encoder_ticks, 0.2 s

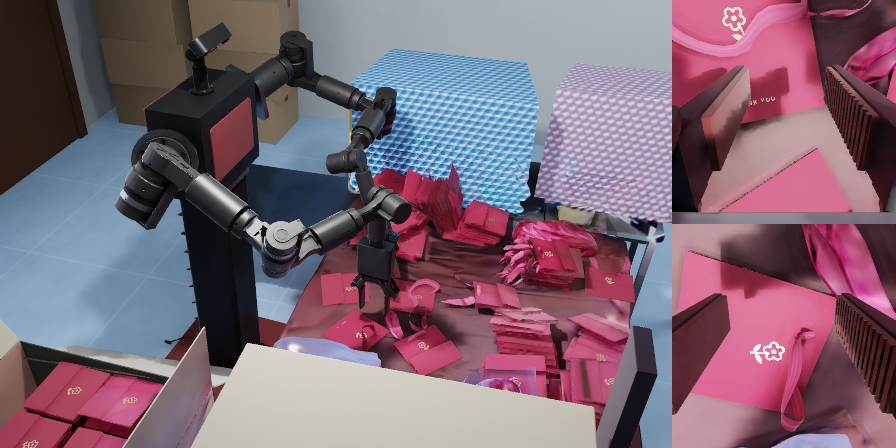R joints -28 65 48 -72 62 97 -31, 494 -154 66, 1 0 -100, 100 -7 1, 63. L joints 6 80 -6 -80 -57 67 -98, 511 -25 79, 38 -21 -90, -9 -98 19, 47. Camera 866 -1473 1280, -28 77 -56, 94 34 0
1727,2788,2590,1228,2758,3157,1700,63,2119,2955,1979,1136,1401,2813,936,47

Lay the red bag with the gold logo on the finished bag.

1710,2762,2593,1186,2770,3162,1730,64,2108,2974,1978,1159,1382,2809,960,48
